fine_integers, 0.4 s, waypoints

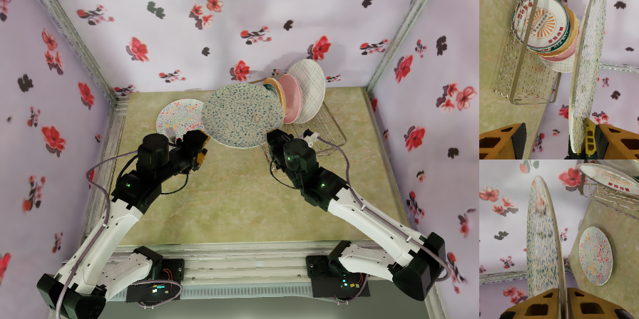R 330 -85 304, 89 33 -31, -25 -21 -95, 4. L 298 106 314, 69 -61 -39, 29 -26 92, 50. Camera -109 6 982, 47 0 -88, -2 -100 -2
33006,-8475,30432,-16902,10430,-8986,380,29777,10650,31359,18332,8238,5472,4950

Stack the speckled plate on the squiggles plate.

32969,-8508,30289,-16969,10449,-8978,0,32129,8450,30977,18189,7802,5370,5040
